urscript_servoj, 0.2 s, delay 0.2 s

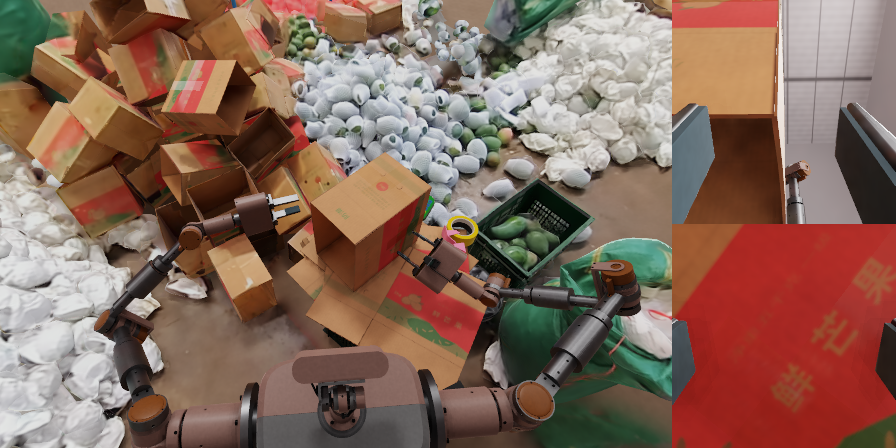R joints -2 36 -39 -103 79 -55 -41, 481 -237 936, 56 78 28, 52 -59 61, 70. L joints -144 -57 140 -103 -107 31 -50, 570 96 1046, 27 -96 0, -1 -1 100, 46. Camera -119 12 1940, 56 -3 -83, -6 -100 -1
servoj([-0.0415, 0.6366, -0.6771, -1.8046, 1.3743, -0.9613, -0.7121]) # right
rq_move(25) # right
servoj([-2.5145, -1.0015, 2.4364, -1.8061, -1.8686, 0.5350, -0.8648]) # left
rq_move(105) # left

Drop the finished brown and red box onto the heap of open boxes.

rq_move(27) # right
servoj([-2.5071, -0.9591, 2.4545, -1.8779, -1.8399, 0.4999, -0.9229]) # left
rq_move(104) # left
